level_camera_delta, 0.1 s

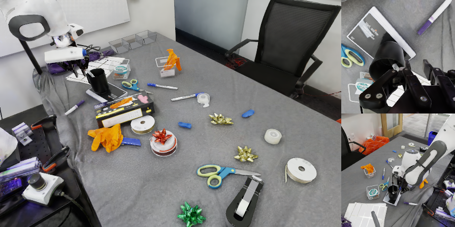R -437 464 801, -4 98 19, -99 -1 -16, 30. Camera 611, -4 67 74, 100 6 0

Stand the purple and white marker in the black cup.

R495510489488524498499
